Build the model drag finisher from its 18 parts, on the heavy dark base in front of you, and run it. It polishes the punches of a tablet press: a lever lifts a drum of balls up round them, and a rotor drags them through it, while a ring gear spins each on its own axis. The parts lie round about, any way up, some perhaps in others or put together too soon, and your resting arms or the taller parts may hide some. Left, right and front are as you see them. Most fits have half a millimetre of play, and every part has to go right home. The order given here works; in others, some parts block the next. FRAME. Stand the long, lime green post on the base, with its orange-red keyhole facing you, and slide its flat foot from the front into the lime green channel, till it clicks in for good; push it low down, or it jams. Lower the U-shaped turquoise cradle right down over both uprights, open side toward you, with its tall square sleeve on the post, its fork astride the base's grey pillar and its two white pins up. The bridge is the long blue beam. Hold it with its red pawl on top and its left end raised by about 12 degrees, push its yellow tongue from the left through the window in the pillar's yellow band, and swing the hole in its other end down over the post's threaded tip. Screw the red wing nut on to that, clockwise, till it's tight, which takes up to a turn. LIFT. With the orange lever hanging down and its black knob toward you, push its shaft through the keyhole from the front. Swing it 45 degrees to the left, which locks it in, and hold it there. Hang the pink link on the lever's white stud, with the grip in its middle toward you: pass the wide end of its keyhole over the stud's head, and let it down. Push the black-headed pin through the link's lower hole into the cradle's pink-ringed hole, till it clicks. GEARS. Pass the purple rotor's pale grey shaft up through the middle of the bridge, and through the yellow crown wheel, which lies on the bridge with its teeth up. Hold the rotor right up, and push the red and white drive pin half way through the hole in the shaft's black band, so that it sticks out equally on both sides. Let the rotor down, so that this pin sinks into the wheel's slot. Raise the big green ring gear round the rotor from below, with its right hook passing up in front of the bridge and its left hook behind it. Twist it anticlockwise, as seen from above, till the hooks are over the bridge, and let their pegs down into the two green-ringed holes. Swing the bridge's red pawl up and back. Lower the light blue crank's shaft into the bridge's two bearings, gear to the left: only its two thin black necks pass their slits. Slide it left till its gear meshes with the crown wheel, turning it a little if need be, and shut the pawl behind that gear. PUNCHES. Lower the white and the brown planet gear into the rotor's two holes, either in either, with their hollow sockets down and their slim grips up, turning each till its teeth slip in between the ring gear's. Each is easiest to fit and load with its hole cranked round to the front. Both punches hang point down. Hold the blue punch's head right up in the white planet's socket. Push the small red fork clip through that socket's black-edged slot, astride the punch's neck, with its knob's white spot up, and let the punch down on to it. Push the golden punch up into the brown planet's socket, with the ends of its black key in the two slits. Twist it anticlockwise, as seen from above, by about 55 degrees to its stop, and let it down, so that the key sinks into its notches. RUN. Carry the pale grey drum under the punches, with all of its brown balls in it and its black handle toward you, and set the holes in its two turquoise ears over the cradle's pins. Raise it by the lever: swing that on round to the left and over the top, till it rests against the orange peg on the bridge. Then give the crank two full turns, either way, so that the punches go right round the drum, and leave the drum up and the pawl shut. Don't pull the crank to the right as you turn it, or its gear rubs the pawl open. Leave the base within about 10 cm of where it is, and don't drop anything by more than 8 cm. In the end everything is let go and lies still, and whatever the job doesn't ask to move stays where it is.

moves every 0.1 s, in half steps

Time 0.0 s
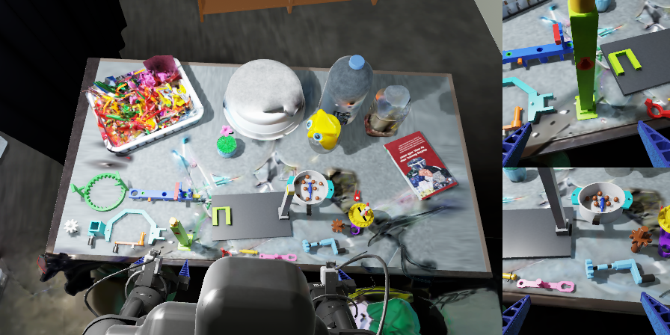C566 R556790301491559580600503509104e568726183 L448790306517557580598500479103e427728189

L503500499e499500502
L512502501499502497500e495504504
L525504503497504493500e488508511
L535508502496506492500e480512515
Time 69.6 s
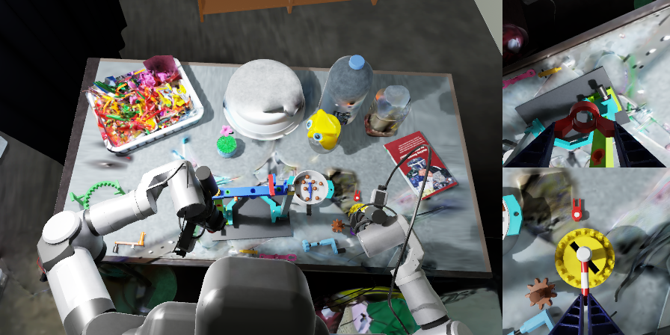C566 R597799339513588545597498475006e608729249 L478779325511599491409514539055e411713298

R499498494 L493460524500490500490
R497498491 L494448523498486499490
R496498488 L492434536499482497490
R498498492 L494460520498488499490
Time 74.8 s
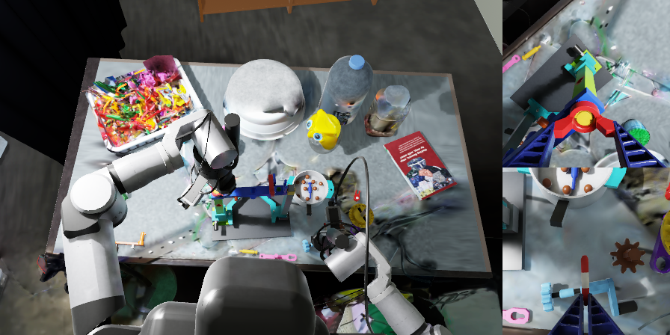C566 R566807329496588547599498511006e603736245 L481761347495600493422501563055e432685311

R449512494500484500495 L500498500500526500490
R449512494500484500495 L500498500500528500490
R439514494502478501495 L500500500500538500490
R426518490501476503495 L500500500500540500490
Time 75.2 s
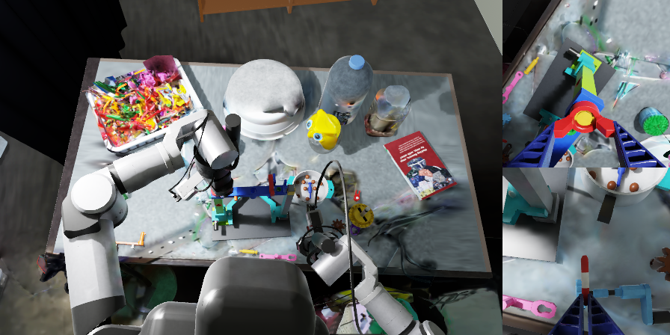C566 R553810327489588546597499525006e599739247 L481761347493600494440501580055e432685311

R453512494500484500495 L501500498500528500490
R450512495500484500495 L501500498500528500490
R439516494501478498495 L501500498500538500490
R428518489500476500495 L501500498500542500490
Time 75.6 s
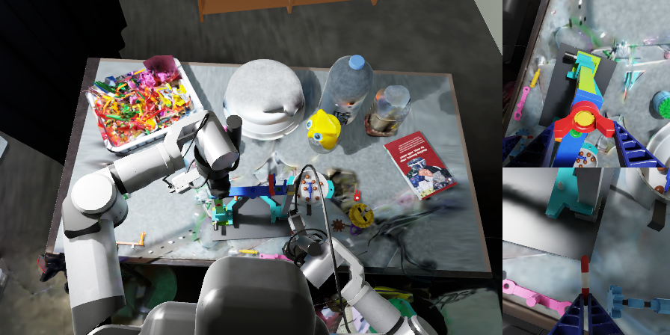C566 R542813325483588544592498538006e595742249 L481761347492600496463501593055e432685311

R451512493500484500495 L501500498500528500490
R450512495502484501495 L501500498500528500490e498490499
R439516494502478501495 L501500498500538500490e498488499
R428518489500476500495 L497498501500540500490
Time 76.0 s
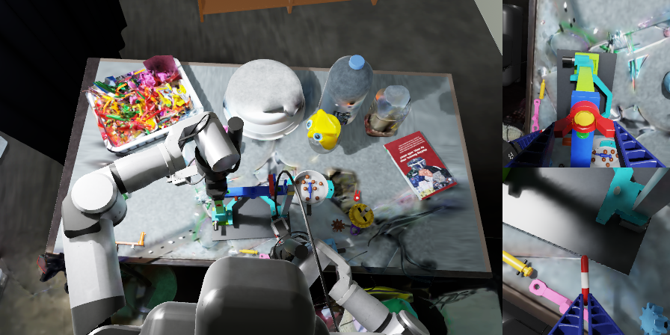C566 R530817323477588542586498551006e591744252 L481761347491600498487501599055e432684311

R451512493500484500495 L498498499500526500490
R451512493500484500495 L500498500500528500490
R440516492500480500495 L500500500501538498490
R426518490500476500495 L500500500501540498490
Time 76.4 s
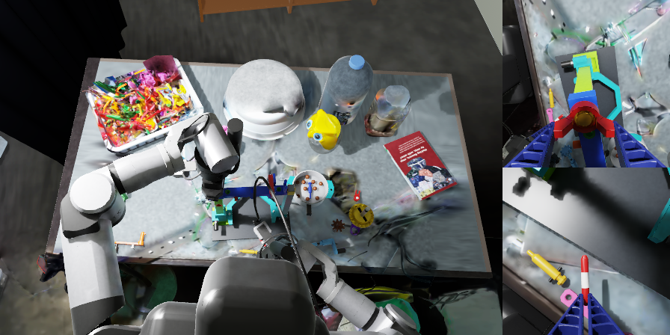C566 R518820321472588538578499562006e585747255 L481761347492600500512501599055e432684311

R453512494500484500495 L500500500500528500490
R453512494502484501495 L502498501500528500490
R440516492500478500495 L502498501500536500490
R428518489500476500495 L500500500500540500490
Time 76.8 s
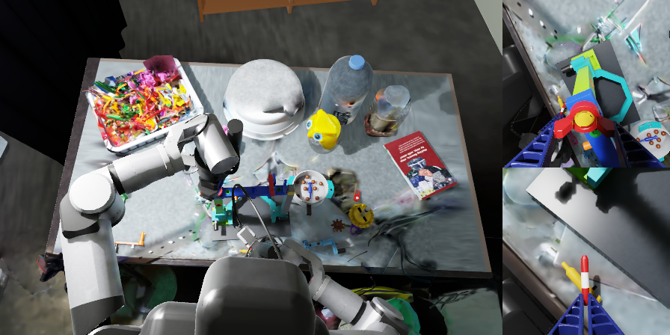C566 R506823319467588533569499572006e579748259 L481761348492600502537501593055e431684311

R452512496501484498495 L500500500500528500490
R451514493501484498495 L500500500501528498490
R440516492502480501495 L500498500501536498490
R430516488502476501495 L500498500500540500490
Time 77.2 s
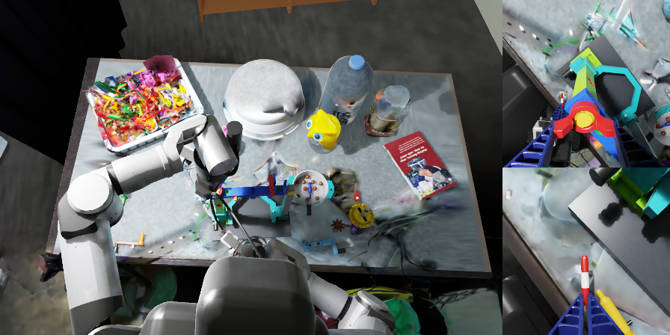C566 R495826317462588529558498581006e572750262 L481761348493600504559501581055e430684311

R454514493500484500495 L502500501500528500490
R472510498500492500495 L502500501501538498490
R483514500500494500495 L503500499501560498490
R481514499500494500495 L501500498500566500490
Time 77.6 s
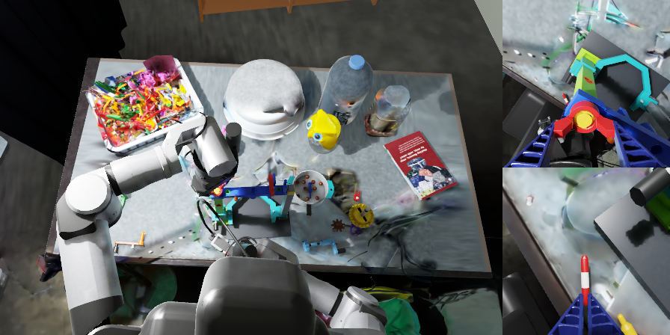C566 R489829316460588526553499585006e568750264 L482761348495600507584500555055e429684311

R482514497500494500495 L500500500500566500490
R488510499e495494518 L502500501501566498490
R496508502e500492517 L502500501501564498490
R501504506 L501500498500566500490
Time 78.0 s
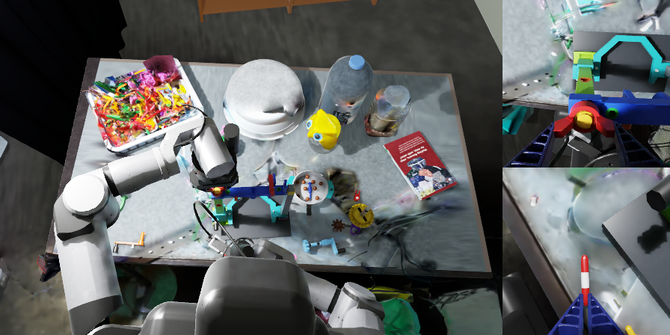C566 R487831315460588525551499586006e567749266 L482762348500600508600500507055e428685310

L501500498500566500490
R499498502500500500514 L500500500501566498490
R499498502500500500511 L500500500501566498490
R499500502500500500507 L501500498500564500490e494516498
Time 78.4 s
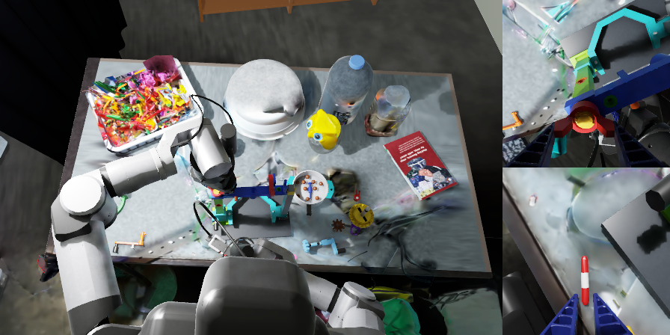C566 R487831315460588525551499586016e567749267 L482762348504600508591500458055e427685310

L501500498500566500490e496516499
R502488497e512492511 L504500498498552499490
R506480495e519490511 L500498500501532498490
R508480496 L500498500501524498490
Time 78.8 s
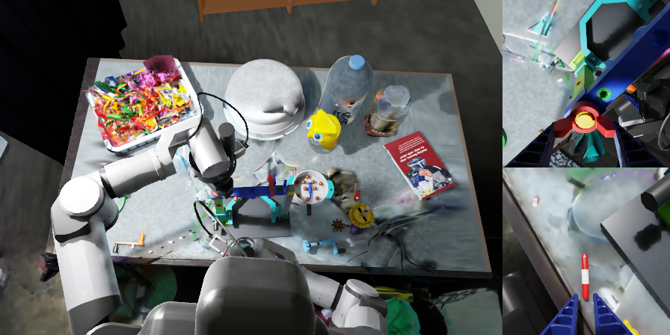C566 R488828315460588525551499586016e569748268 L482762348506600506571500430055e426687310

R506484495 L501500498500520500490
R505486496 L501500498500516500490
R507490497 L501500498500514500490
R507492497 L500498500498510499490
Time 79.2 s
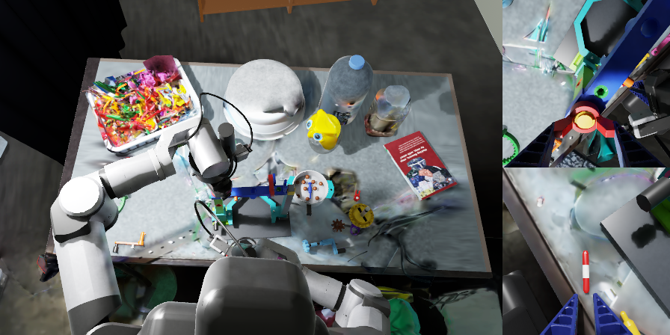C566 R489826314460588525551498586016e571748268 L482762348507600505562500422055e426687310

R507492497 L501498498498534499490
R504492498 L500500500500558500490
R503494499 L501500498500566500490
L501500498500566500490
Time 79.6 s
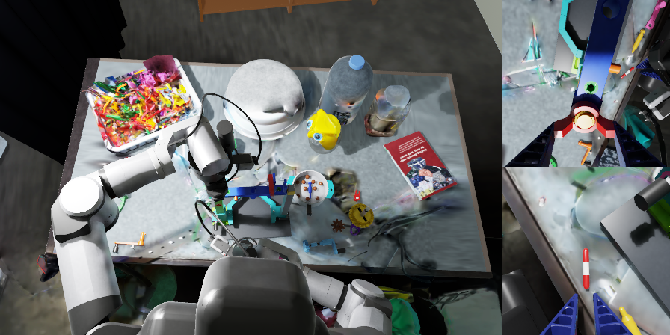C566 R489824314460588525551499586016e572747268 L482762348509600502525500403055e426688310

L501500498498566499490
L501500498498564499490
L499500497501560498490
L499500497500556500490
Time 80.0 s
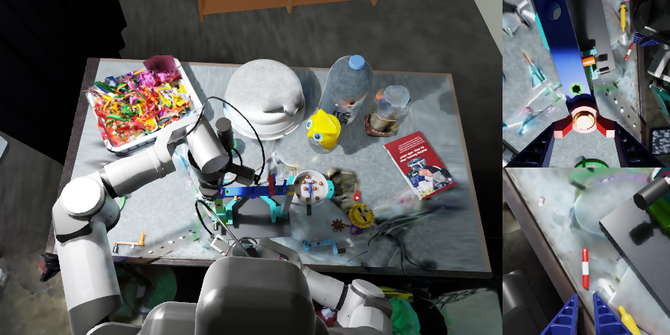C566 R489824314460588525551499586016e572747268 L482762347509600498478500402055e427688310

L499500497500536500490e503510499
L502500497500518500490e502510501
L503500495498508499490
L503500495
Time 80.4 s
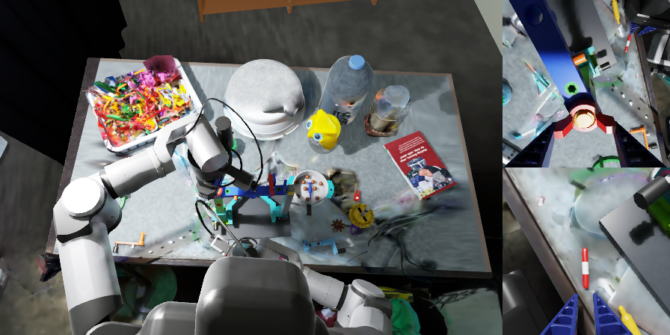C566 R490824314460588525551499586016e572747268 L482762348509600497467500406056e427689310

L503500495
L503500495
L503500495
L503500495
L502500497
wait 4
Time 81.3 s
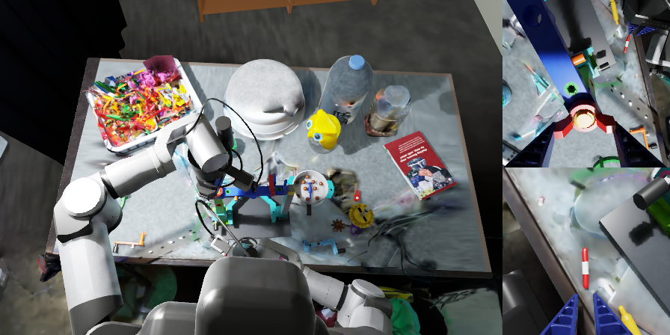C566 R490824314460588525551499586016e572748267 L482762347509600496466500406056e427689310

R499500502502512508500 L501500498500500500516
R498500503503526517500 L501500498500500500516
R500502500502530521500 L498500503502500501511
R497500501502530521500 L495500507
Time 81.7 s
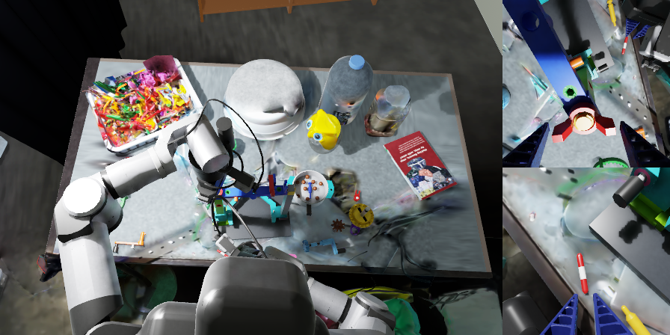C566 R489824315455583534565504576016e574750260 L483762347509600496465499406070e427689310

R499500502501528523506 L495474507
R494498501502526526506 L495448504
R501500503499526526506 L497454505
R500500500498524528500 L498478503
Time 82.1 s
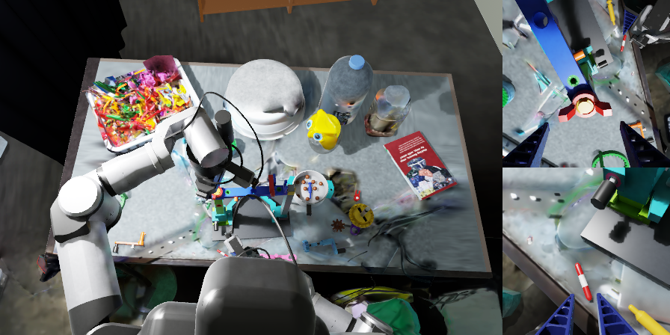C566 R488824315448573544577517562023e575752249 L482755347509600496465499406070e427686310

R502502501497524529500 L499494502
R502504501494522530500 L499496502
R502502504492520529505
R502502508492518529505
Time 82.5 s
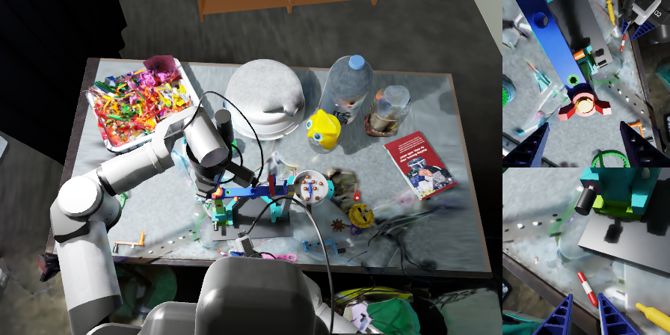C566 R488823316440562550579538548027e577752243 L482755347509600496465499406070e427686310

R500502510491516530500 Le498486499
R502502511488514531500 Le498484499
R500500514487512530500 L498500503
R497500518485512529500
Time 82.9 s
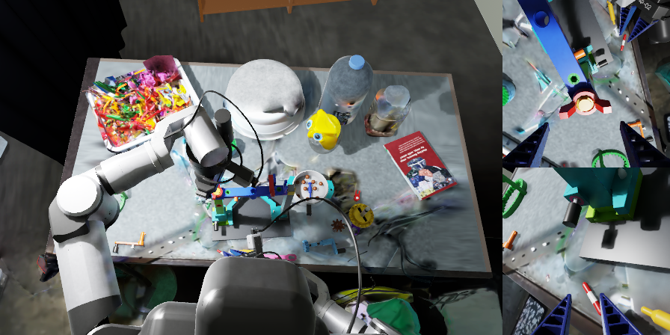C566 R488823319432552551572560535028e581750248 L482755347509600496465499406070e427684310

R494496523483510527500
R493492527483508527500
R491484538483508525500
R490484539482506519500
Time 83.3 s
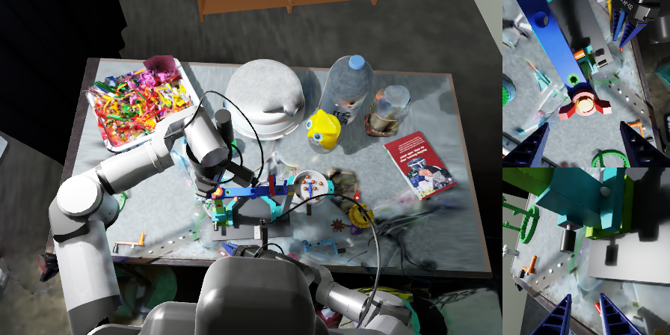C566 R486820325426545550560578519028e583745263 L482755347508600496465499406070e427684310

R491486528489502512500
R495490521493502507500
R495490518491502506500
R494486523492502504500
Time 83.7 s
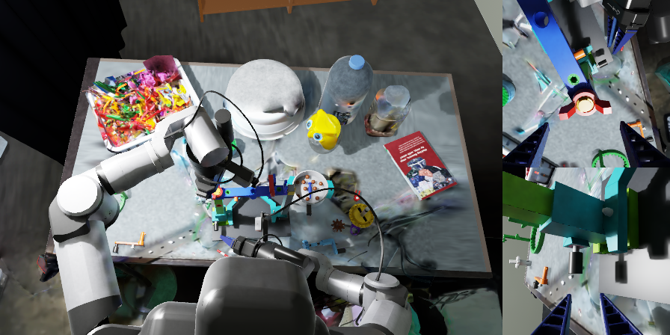C566 R484818330424544549555583511028e582741272 L482755347508600496465499406070e427684310

R495490518495502504500
R496494512495500504500
R496494509495500504500
R496492512
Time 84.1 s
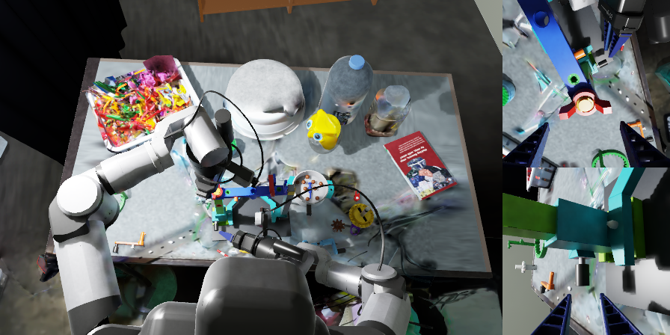C566 R484816332424543548553585507028e582738276 L482755347508600496465499406070e427684310

R500496507499500502500
R500496507496500502500
R499496509
R496494509500500500500
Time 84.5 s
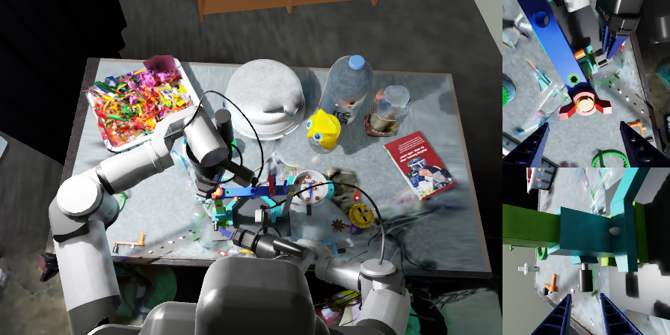C566 R483815334423543547552586505028e581737278 L482755347508600496465499406070e427684310

R498498503
hold
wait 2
R488506506
R479512512
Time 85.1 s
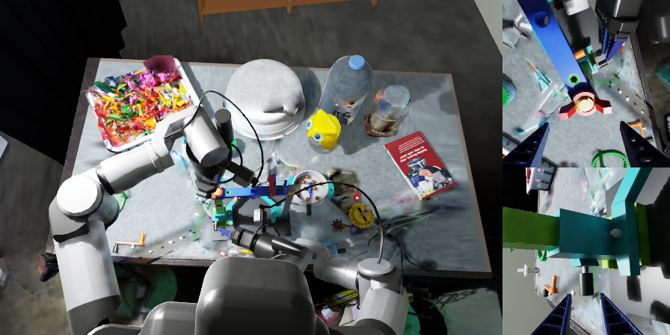C566 R482816335423543547551586505028e579737279 L482755347508600496465499406070e427684310

R479512512501500503500
R486510510
R490510508
R490506508
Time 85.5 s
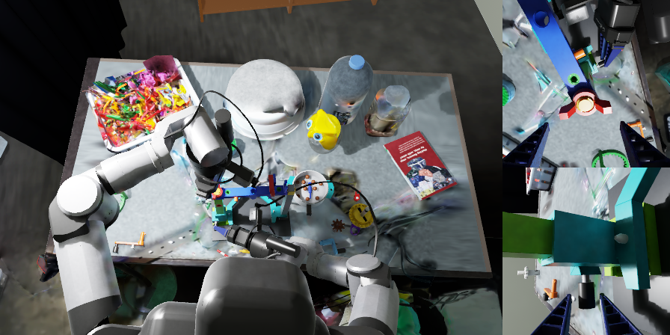C566 R478818336423542547550586505028e574738281 L482755347508600496465499406070e427684310

R494504505
R498502503
hold
R499500502500500500472
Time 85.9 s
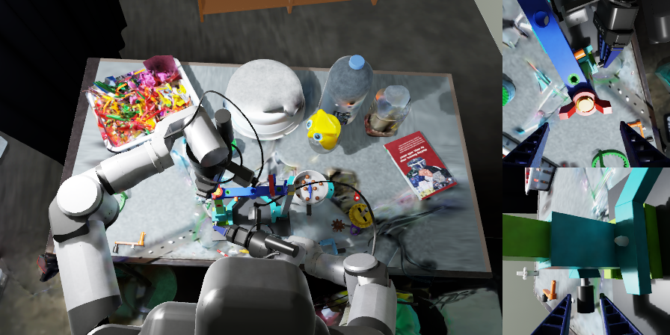C566 R478818337423543547550586505022e573738282 L482755347508600496465499406070e427684310

R499500502500500500472
R499500502501500498485
R500498500501500498487
R500498500500500500487
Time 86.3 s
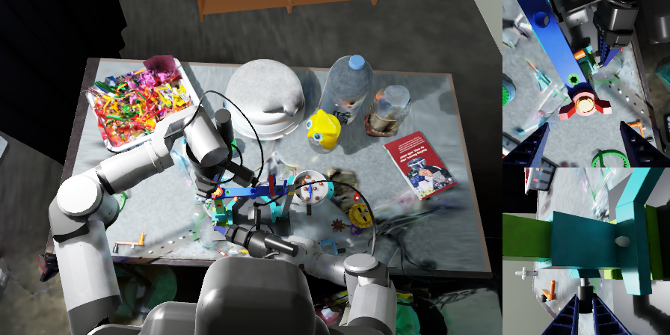C566 R478818337423543547551586505015e573738282 L482755347508600496465499406070e427684310

R500500500499500502487
hold
hold
R498500499
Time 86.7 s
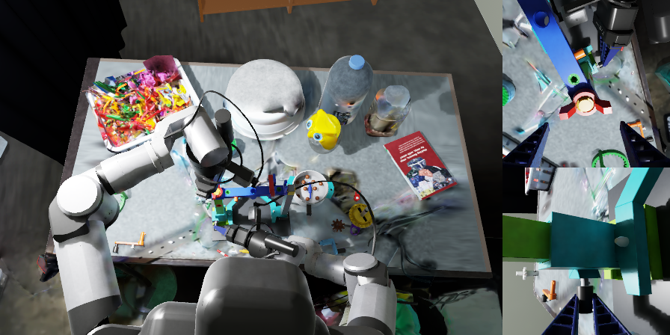C566 R478818337423543547551586505015e573738282 L482755347508600496465499406070e427684310

R499500494
R498500492
R500500490
R500500490
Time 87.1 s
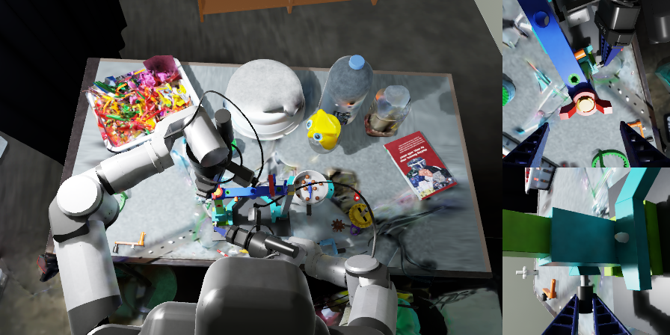C566 R478818336423543547551586505015e574738281 L482755347508600496465499406070e427684310

R500500490
R500500493
R501500496
hold
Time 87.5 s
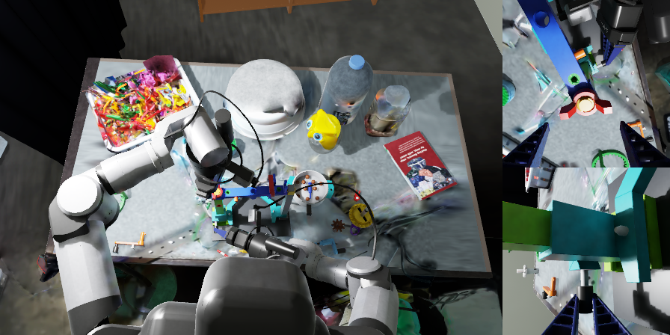C566 R478818335423543547551586505015e574739280 L482755347508600496465499406070e427684310

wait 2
R500500490
R501500481
R500500478
R500500478
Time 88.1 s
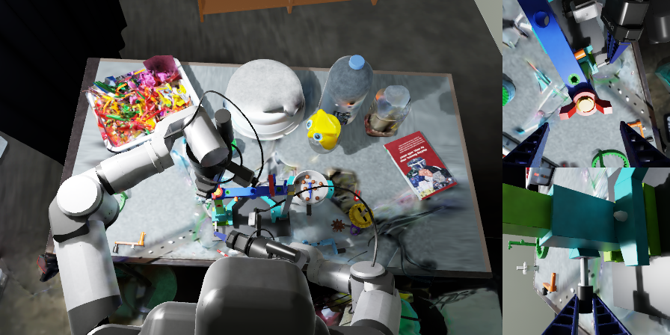C566 R478818332423543547551586505015e576740277 L482755347508600496465499406070e427684310

R501500477
R501500477
R503500485
R502500489
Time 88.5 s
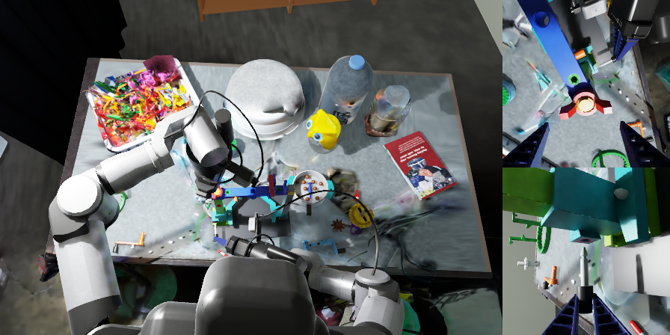C566 R478818328423542547550586505015e579742273 L482755347508600496465499406070e427684310

R502500489
R504502488
R502502489
R502502489
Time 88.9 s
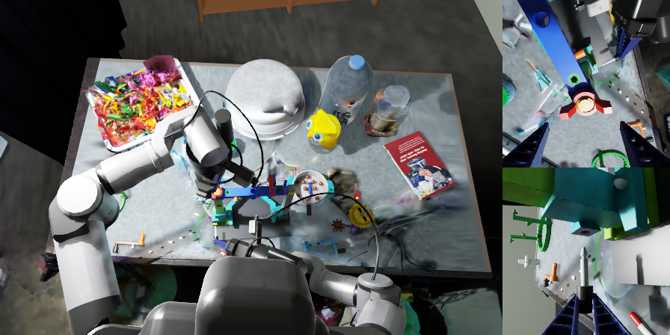C566 R479818326423542547550586505015e580743271 L482755347508600496465499406070e427684310

R502502489
R503502492
hold
hold
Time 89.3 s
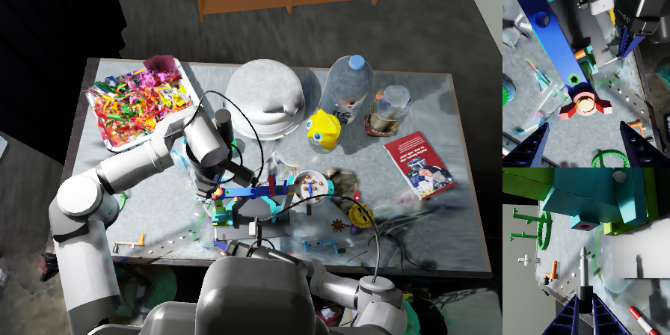C566 R479818324423542547550586505015e580744269 L482755347508600496465499406070e427684310

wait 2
R508498496506492485490
R515494493512486472490
R517484497513484475490
R518486498513484475490
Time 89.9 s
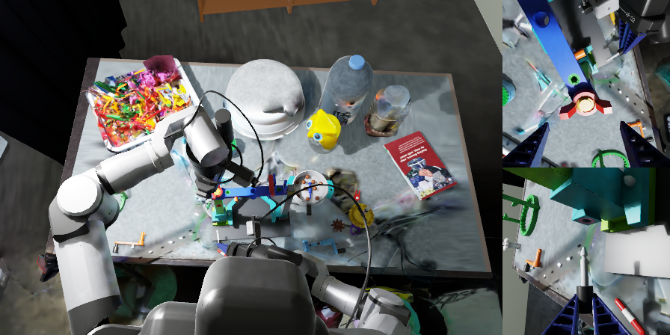C566 R482817323427553543564574518015e583745263 L482755347508600496465499406070e427684310

R524488500511480474490
R525490495510478475490
R530492502511472476490
R530496499508470478490
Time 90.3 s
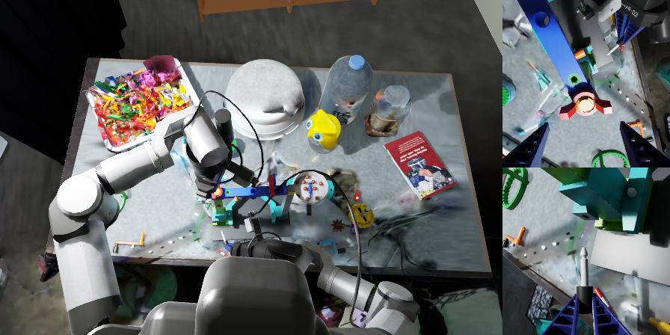C566 R488816322431563534572560535015e587740268 L482755347508600496465499406070e427684310

R538498505508470478490
R538500502509468480490
R541504504511466481490
R543506505510466482490
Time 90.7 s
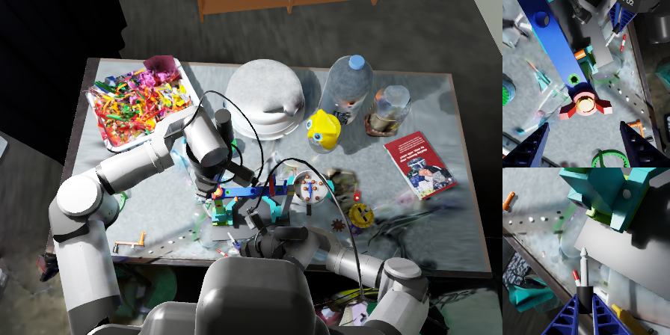C566 R496817322433571522568547556015e591730279 L482755347508600496465499406070e427684310

R545506509510468482490
R545508509510468482490
R545512509510470485490
R546514510512470486490
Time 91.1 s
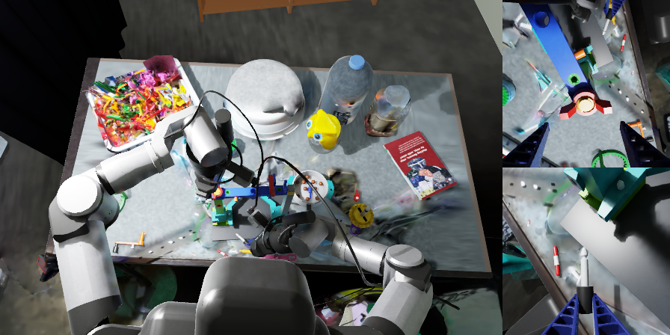C566 R505818323437577512557535574015e591724285 L482755347508600496465499406070e427684310

R546514510513470485490
R545514512513470485490
R545514509514468487490
R548516509514470487490
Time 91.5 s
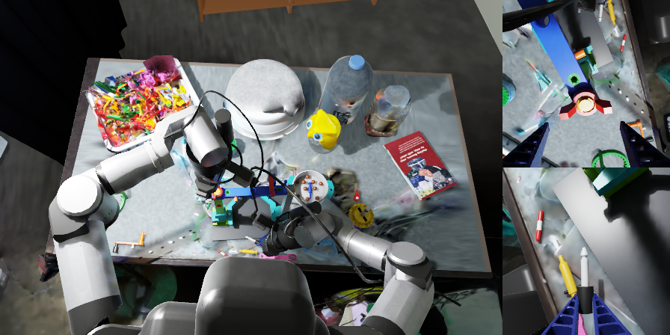C566 R514822325443582506540521589015e591722286 L482755347508600496465499406070e427684310

R548516509515470486490
R547514506515470486490
R539512503511476488490
R530510502508484491490
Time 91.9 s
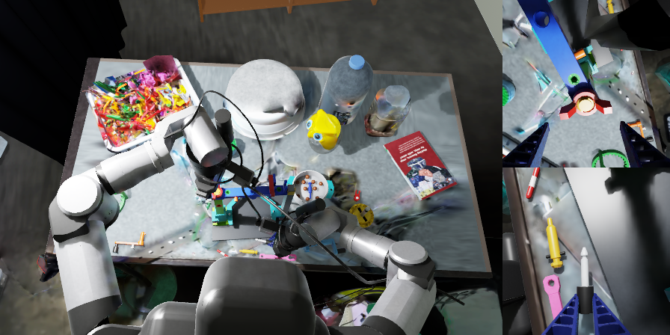C566 R523824325450586503523510597015e592721286 L482755347508600496465499406070e427684310

R524508500507486493490e507502493
R526508498507484493490
R518506498505488496490
R514504500505492496490
